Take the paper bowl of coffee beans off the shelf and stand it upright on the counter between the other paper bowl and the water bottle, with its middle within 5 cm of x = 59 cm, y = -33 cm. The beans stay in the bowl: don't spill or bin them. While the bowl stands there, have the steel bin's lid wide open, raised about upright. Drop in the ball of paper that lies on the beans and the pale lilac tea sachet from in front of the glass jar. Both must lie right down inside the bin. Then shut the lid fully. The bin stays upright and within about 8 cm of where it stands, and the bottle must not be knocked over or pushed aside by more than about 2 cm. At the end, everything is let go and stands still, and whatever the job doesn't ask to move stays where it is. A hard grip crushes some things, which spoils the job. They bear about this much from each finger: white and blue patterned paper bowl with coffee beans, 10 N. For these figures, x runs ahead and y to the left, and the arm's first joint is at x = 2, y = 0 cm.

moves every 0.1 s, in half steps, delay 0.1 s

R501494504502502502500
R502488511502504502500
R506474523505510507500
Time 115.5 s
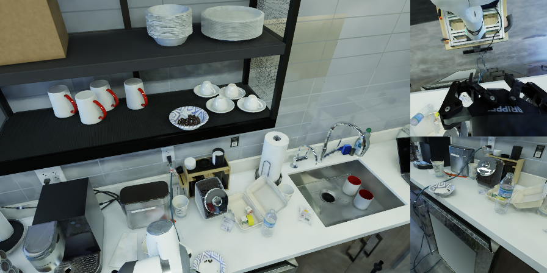C538 R473742337506598480401503489088e507678238

R510458536508514510500
R515436553514522515500
R516422566515528517500
R518404580518534524500
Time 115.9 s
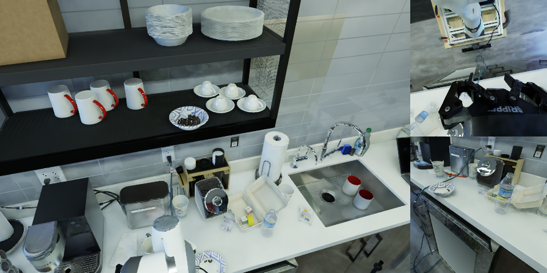C538 R475737341501599485400501495088e507678238

R518392593519538528500
R521376606523542533500
R524366616525546533500
R525360622524548535500
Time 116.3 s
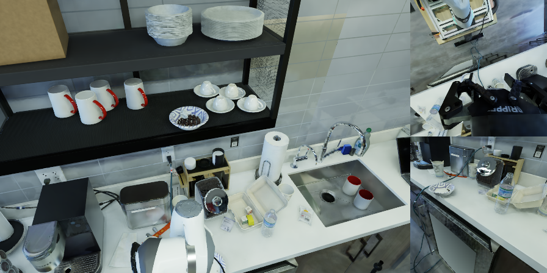C538 R479722354487599498402488512088e507677241

R524356624524548535500
R526356625524548535500
R528356627524548535500
R528356625526548535500
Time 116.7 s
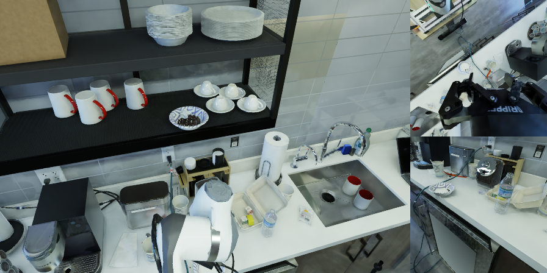C538 R484701371473595517411469532088e506675247

R530354625526548535500
R530354625526548533500
R530354623526548533500
R528360623525546533500
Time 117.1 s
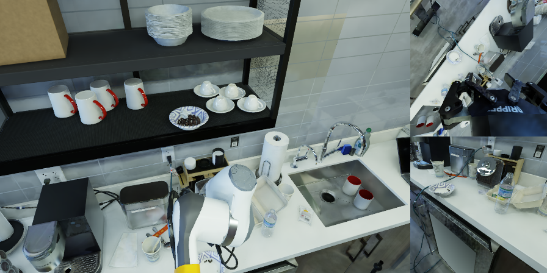C538 R489681388465585538427449546088e505673254

R528366623525544533500
R526374625523542531500
R526382627523540531500
R522390626521536528500
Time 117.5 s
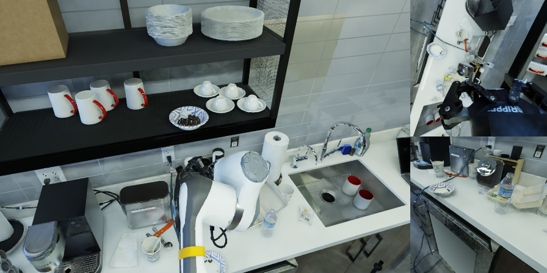C538 R493660408464572559450432553088e504672265

R518398625519534528500
R515410621518530524500
R511418616516528521500
R508430603515522519500
